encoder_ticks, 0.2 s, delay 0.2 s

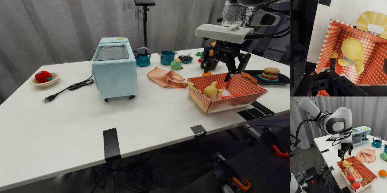R joints -12 -14 11 -154 3 141 78, 402 -16 158, 0 0 -100, 99 13 0, 80. Camera 141 390 382, 73 -31 -61, -41 -91 -2
1907,1884,2169,294,2088,3647,2941,80

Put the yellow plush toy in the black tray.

1904,1957,2173,278,2071,3739,2943,72
